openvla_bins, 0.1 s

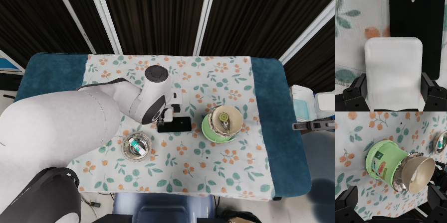R 433 48 602, -70 13 70, -71 -1 -71, 85. L -31 15 826, 0 38 92, 3 92 -38, 60. Camera 828, 1 -36 -93

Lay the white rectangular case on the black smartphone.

128 128 128 128 128 128 255 134 130 127 128 128 129 60
